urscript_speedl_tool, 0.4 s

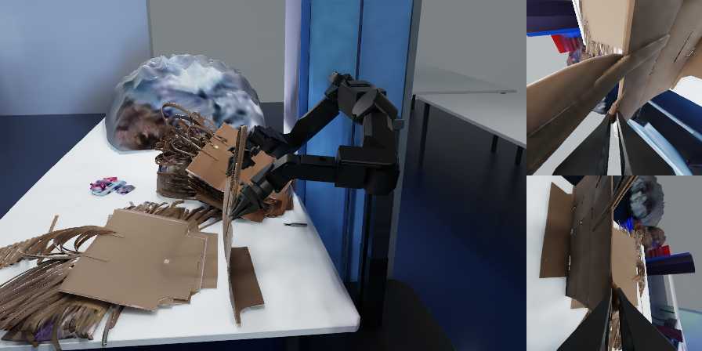R -125 589 1641, -52 53 -67, -68 -73 -6, 9. L -87 580 1250, -72 57 -39, 61 79 4, 8. Camera 884, 0 34 94, 100 0 0

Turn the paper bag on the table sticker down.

speedl(in_tool([-0.043, 0.181, 0.055, -0.17, 0.02, -0.14]), a=5) # right
rq_move(255) # right
speedl(in_tool([0.022, -0.163, 0.075, 0.18, -0.02, -0.07]), a=5) # left
rq_move(255) # left
